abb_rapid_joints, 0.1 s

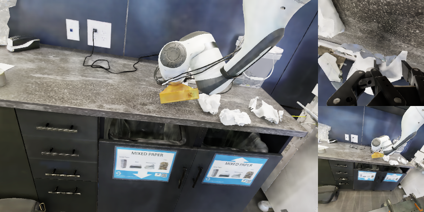R joints 3 39 10 -101 -109 147 105, 759 97 93, 73 -33 -60, 17 94 -31, 43. Camera 28 367 451, 81 -25 -53, -18 -97 18
MoveAbsJ [3.1,39.2,9.6,-101.2,-108.5,146.5,105.2], vmax, fine, tool0;
g_MoveTo 43.1;

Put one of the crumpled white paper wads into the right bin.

MoveAbsJ [3.2,39.4,9.5,-101.2,-108.9,146.2,105.4], vmax, fine, tool0;
g_MoveTo 2.7;
